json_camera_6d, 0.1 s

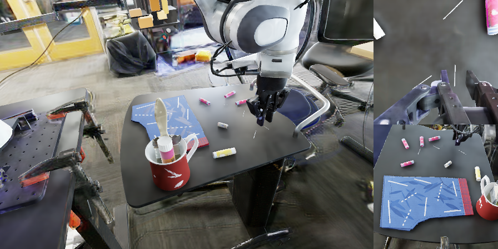R 232 -15 618, 8 79 60, 89 -33 32, 28. Camera 414, -9 -78 -61
{"arm": {"position": [0.232, -0.015, 0.618], "rotation": [-0.455, -0.507, 0.732, 0.887, -0.333, 0.321], "gripper": 0.028}}

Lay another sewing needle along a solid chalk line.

{"arm": {"position": [0.240, -0.016, 0.616], "rotation": [-0.485, -0.508, 0.712, 0.871, -0.356, 0.339], "gripper": 0.028}}
